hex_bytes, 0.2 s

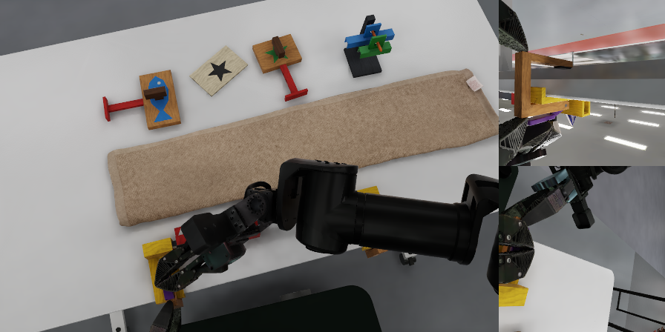R -153 810 78, -73 55 -41, -50 -2 87, 0. L -134 871 54, 29 -1 96, -1 -100 -1, 81. Camera 856, 0 94 34, 100 0 0

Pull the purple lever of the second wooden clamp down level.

7E27ED8037EA7F07FEFFF8227E77FF81981C7F9000
